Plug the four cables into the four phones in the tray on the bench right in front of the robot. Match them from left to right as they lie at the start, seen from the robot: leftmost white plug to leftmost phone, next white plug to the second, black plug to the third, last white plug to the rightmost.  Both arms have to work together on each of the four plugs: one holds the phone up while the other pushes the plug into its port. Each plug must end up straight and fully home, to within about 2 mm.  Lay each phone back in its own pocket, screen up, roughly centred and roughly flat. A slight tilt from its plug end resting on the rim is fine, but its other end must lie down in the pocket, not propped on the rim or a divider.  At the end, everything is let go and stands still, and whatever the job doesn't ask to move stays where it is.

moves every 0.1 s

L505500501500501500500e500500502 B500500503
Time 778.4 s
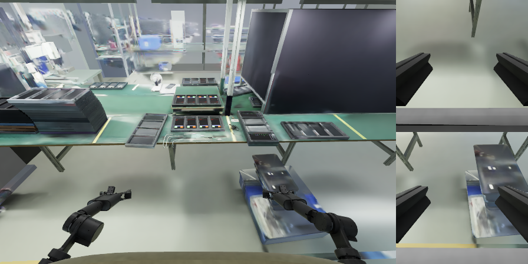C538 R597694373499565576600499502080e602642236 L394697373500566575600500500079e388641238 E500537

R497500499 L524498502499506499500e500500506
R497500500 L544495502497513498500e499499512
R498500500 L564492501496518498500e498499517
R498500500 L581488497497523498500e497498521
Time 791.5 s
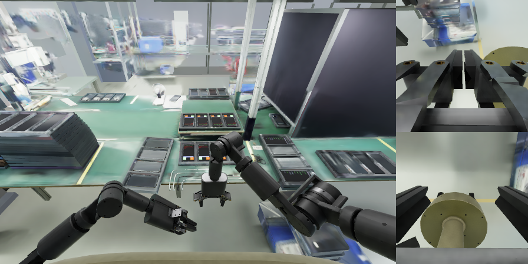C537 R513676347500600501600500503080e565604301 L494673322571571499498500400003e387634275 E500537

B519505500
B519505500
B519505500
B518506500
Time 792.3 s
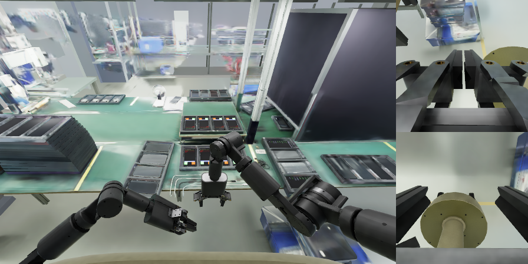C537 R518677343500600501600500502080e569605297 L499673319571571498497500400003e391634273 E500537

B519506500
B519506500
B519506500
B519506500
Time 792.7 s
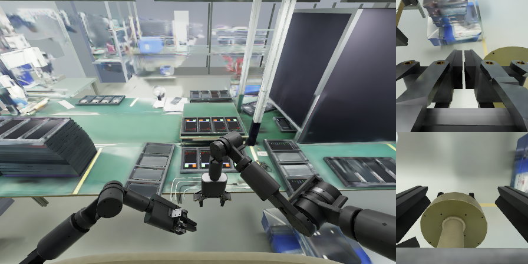C537 R516677343500600501600500502080e568605297 L498673319571571498498500400003e390634272 E500537

B519506500
B519506500
B519506500
B519506500
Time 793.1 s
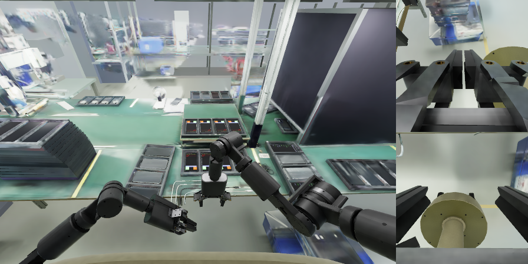C537 R514675344500600501600500501080e566603298 L495671321571571498497500400003e388632275 E500537

B519505500
B519505500
B519505500
B519506500
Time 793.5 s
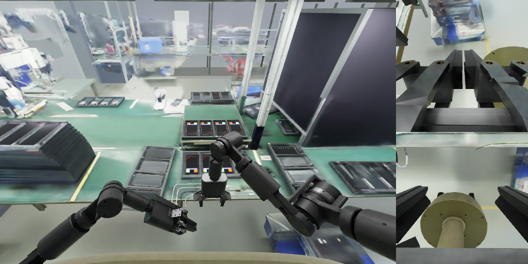C537 R518674344500600501600500502080e570602298 L500670320571571498497500400003e392631274 E500537

B519506500
B519506500
B519506500
B519506500
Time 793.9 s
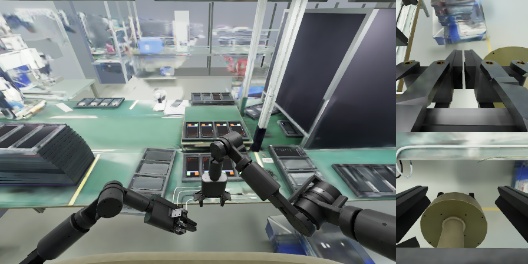C537 R516674346500600501600500503080e568602301 L497671322571571499498500400003e390632275 E500537

B519506500
B519506500
B519506500
B519506500
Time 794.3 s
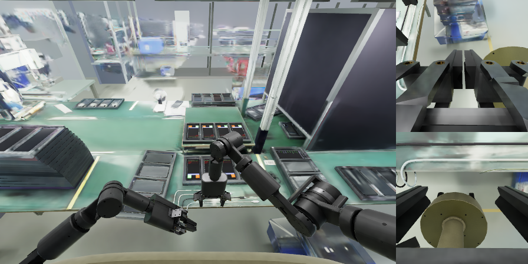C538 R512677344500600501600500502080e564605298 L494673320571571498498500400003e386634273 E500537

B519506500
B519506500
B519506500
B518506500
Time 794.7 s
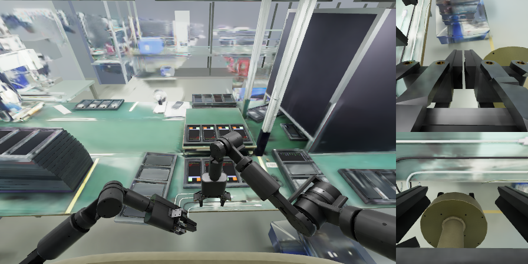C537 R517676345500600501600500502080e569604299 L498672321571571498497500400003e391633275 E500537

B518505500
B518505500
B519505500
B519506500
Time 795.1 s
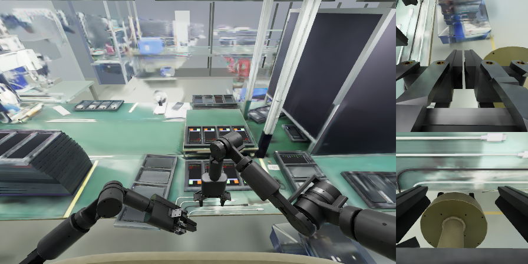C537 R516677344500600501600500502080e568605298 L498673320571571498497500400003e390634274 E500537

B519506500
B519506500
B519506500
B519506500
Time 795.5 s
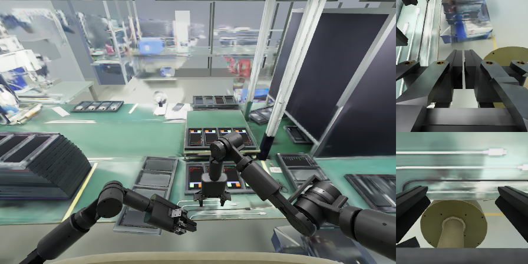C537 R514676344500600501600500502080e566604299 L496673320571571498498500400003e389634273 E500537

B519506500
B519506500
B519506500
B519506500
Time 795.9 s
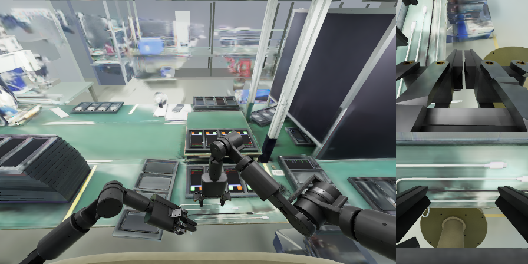C537 R516675343500600501600500503080e568604297 L497672319571571499498500400003e390633272 E500537

B519506500
B519506500
B519506500
B519506500
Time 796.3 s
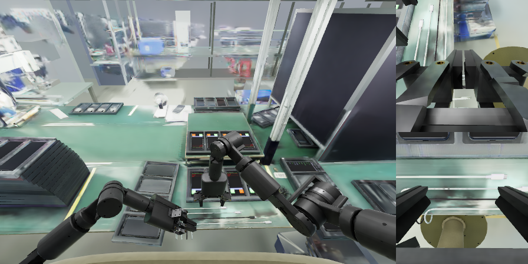C537 R517676342500600501600500502080e568604297 L498672318571571498497500400003e390634272 E500537

B519505500
B519505500
B519505500
B519506500
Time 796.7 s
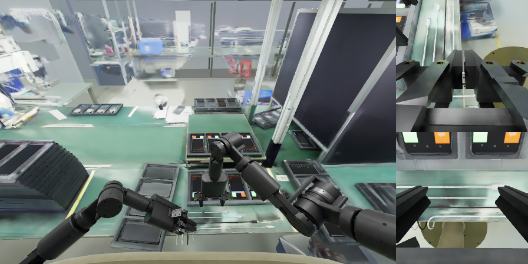C538 R514677343500600501600500502080e565605298 L495673319571571498498500400003e387634273 E500537

B519506500
B519506500
B519506500
B519506500
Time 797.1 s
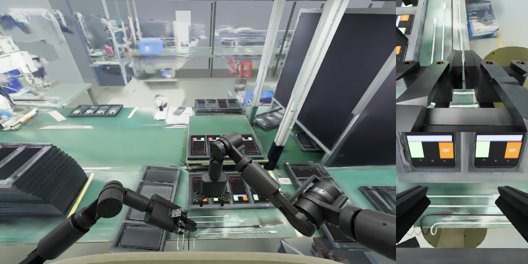C537 R515676344500600501600500502080e567604298 L496673320571571499498500400003e389634273 E500537

B519506500
B519506500
B519506500
B519506500
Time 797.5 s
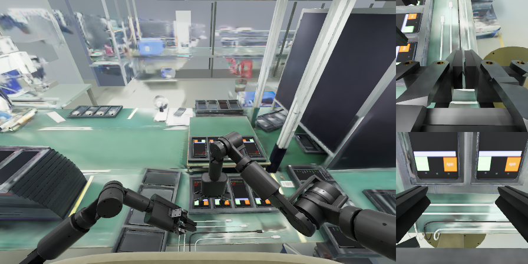C537 R518675342500600501600500502080e570603297 L499672319571571498497500400003e392633272 E500537

B519506500
B519506500
B519506500
B519506500
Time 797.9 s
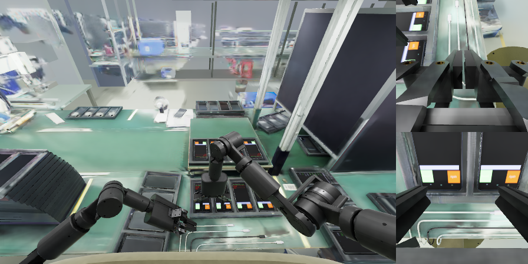C537 R517676344500600501600500501080e568605298 L498673320571571498497500400003e390634274 E500537

B519506500
B519506500
B519505500
B519505500
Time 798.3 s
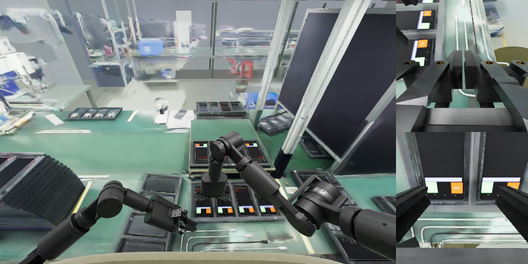C537 R516676344500600501600500501080e568604298 L497672320571571498497500400003e389634274 E500537

B519505500
B519506500
B519506500
B519506500
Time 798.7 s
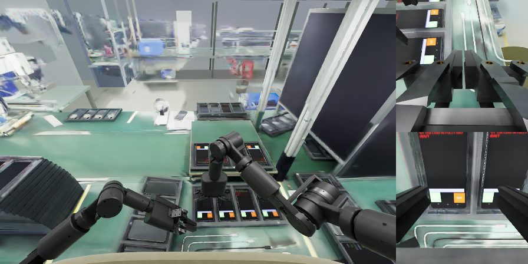C537 R517676348500600501600500504080e569605303 L499673324571571500499500400003e392634275 E500537

B519506500
B519506500
B519506500
B514505500
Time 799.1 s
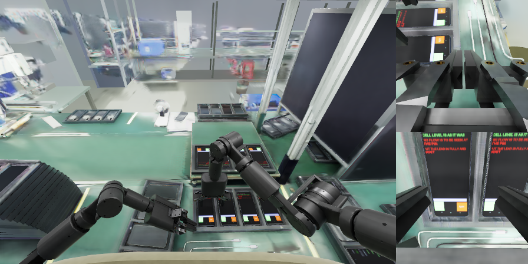C537 R514677344500600501600500503080e566605299 L496673320571571499498500400003e389634273 E500537

B509503500
hold
hold
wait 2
R496505500e502496504
